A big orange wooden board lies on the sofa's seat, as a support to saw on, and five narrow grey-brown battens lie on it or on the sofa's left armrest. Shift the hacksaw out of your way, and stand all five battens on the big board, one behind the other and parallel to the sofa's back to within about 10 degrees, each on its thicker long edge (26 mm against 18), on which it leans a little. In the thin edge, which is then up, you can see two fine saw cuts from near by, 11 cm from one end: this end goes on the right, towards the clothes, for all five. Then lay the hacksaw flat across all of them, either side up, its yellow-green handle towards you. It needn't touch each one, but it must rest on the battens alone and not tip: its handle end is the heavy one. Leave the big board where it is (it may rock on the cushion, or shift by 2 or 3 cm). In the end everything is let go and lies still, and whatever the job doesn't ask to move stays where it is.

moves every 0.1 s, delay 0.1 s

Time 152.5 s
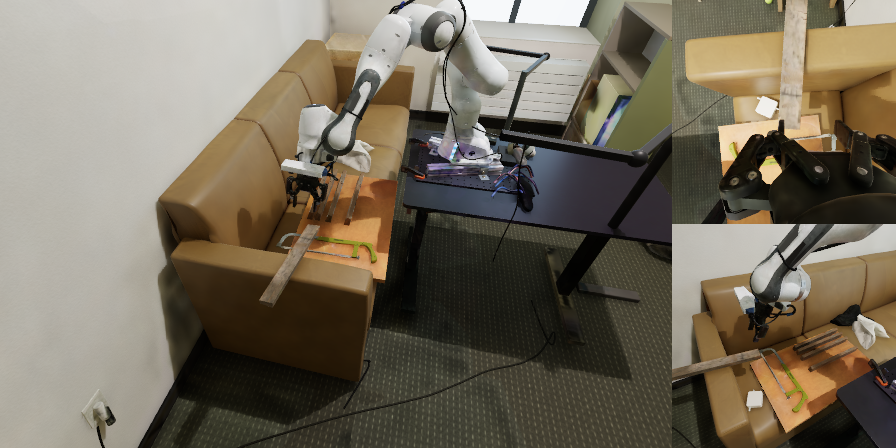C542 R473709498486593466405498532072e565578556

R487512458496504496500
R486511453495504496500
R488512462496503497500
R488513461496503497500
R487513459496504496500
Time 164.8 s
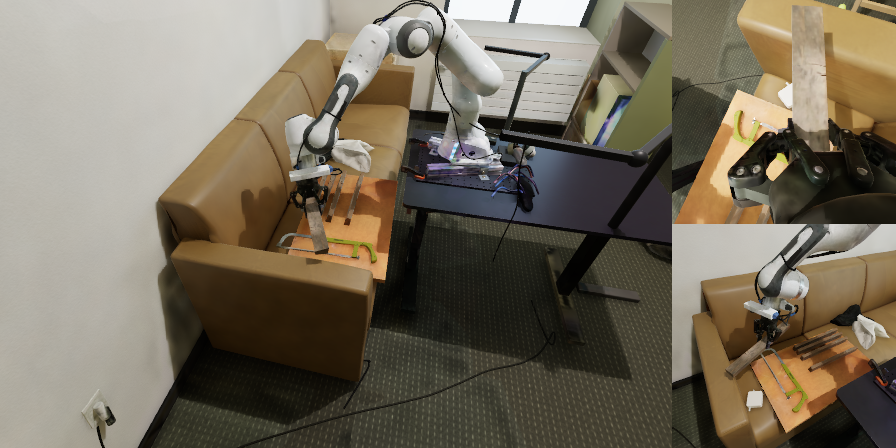C542 R482723508516589456402507480050e554588569

R516505540500485499490
R512504530500488499490
R511506532500488498490
R511509534500487499490
R512512539500485499490
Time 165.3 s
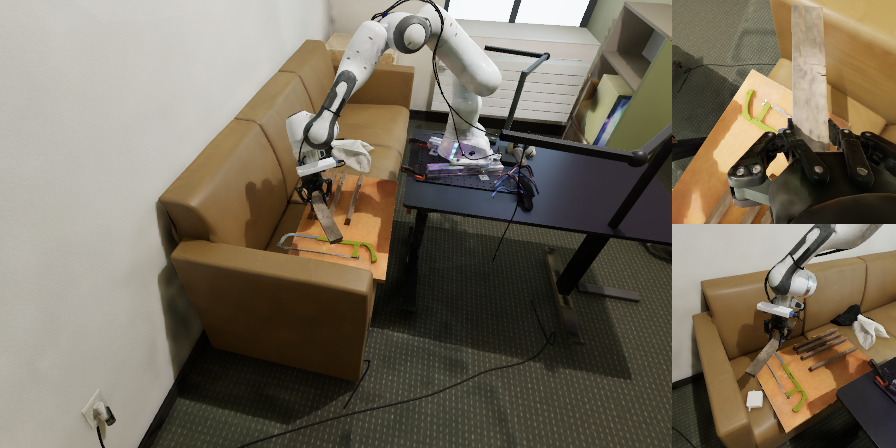C542 R487726520522589459406507466050e554586574

R509510531500488499490e497503506
R509512534501488499490e497505505
R509514536501486499490
R511517540501484499490
R507514533501488499490
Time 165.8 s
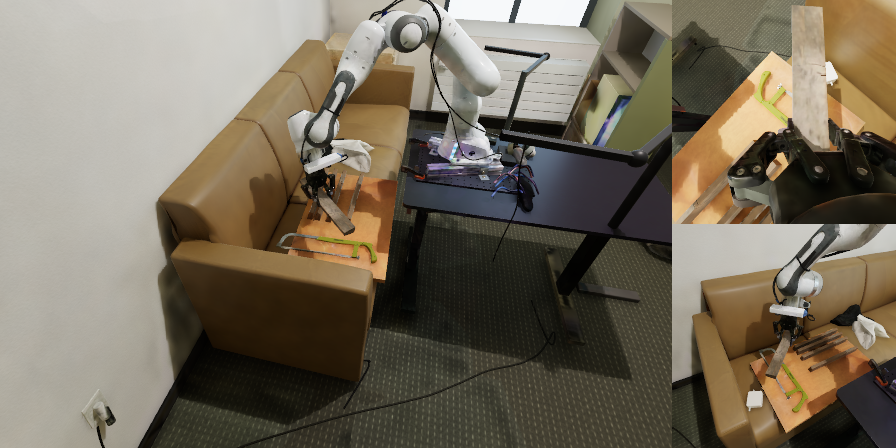C542 R492730533529588464414507449050e553586578

R507517535501488499490
R507519537501487499490
R509522542501485498490
R506519533501488498490
R506520535501488498490
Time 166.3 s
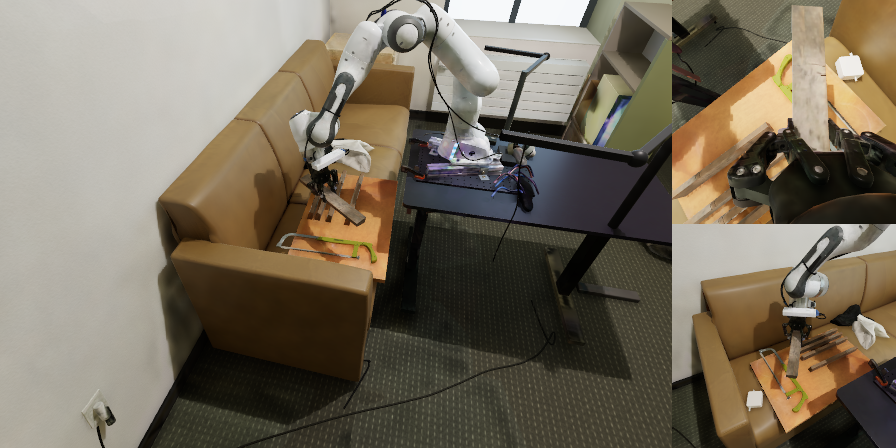C542 R497734545534589469423507436050e552587582

R507521537501487499490
R508523542501485499490
R506519534501488499490
R506520535501488499490
R507520538502486499490
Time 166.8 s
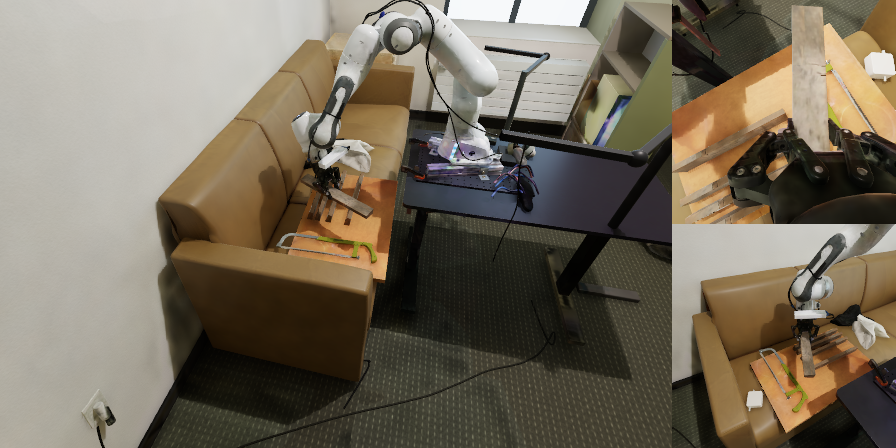C542 R502741559539589475436507424050e551590586

R509522543502484499490
R506519535502488499490
R506520536501488499490
R506521539501487499490
R508524544502485500490
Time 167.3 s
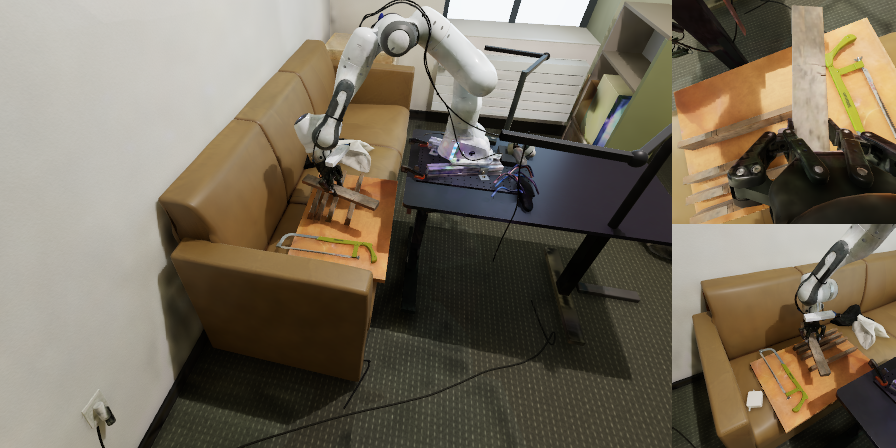C542 R506746571543589482449507414050e550592588

R505520536502488500490
R505523537502488500490
R504525538502487501490
R504528542502485501490
R504533540502486501490
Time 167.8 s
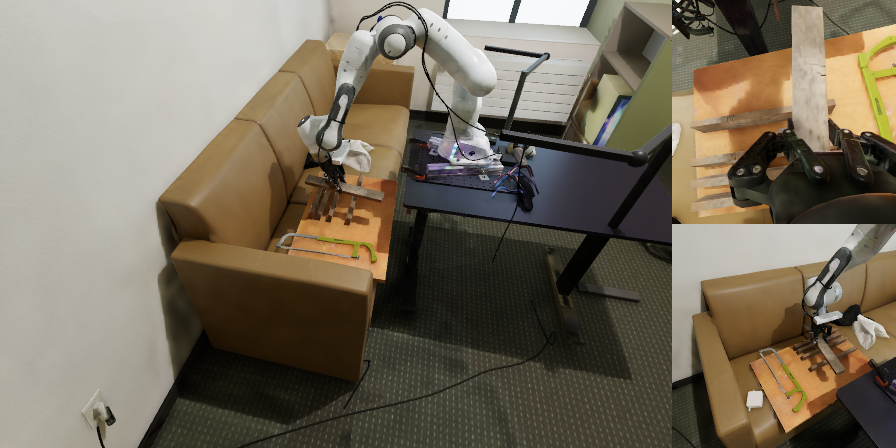C542 R511750583546588488463507407050e549594591

R502536536502488502490
R500535530502490502490
R496534521502493502490
R493531515502496501490
R490528511502497501490
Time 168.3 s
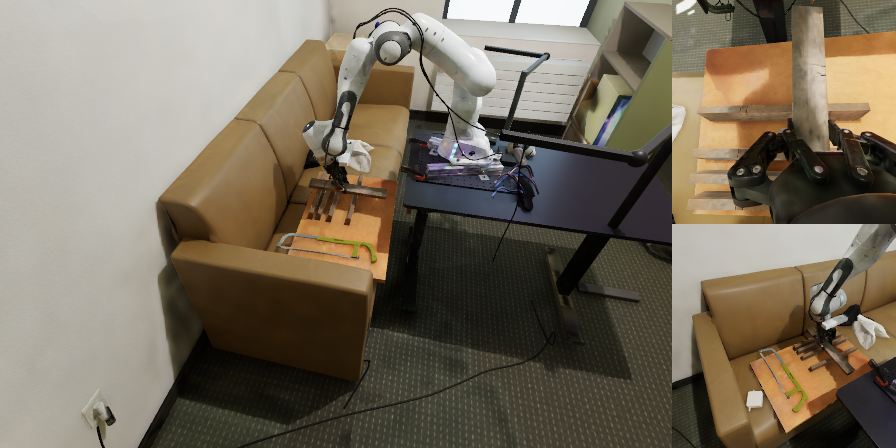C542 R516760593547588495476507403050e547600593

R488526510502498501490
R488521510502498502490
R488520510502498502490e495521495
R488520510503499502490e495521494
R489521509503499501490
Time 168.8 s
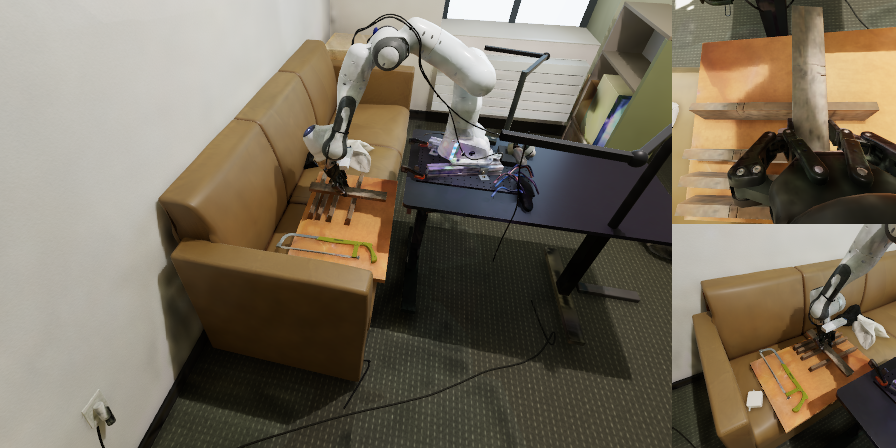C542 R516764594547588495478506403050e546604594

R489519507
R489518506
R489518506
R490516506
R490514507
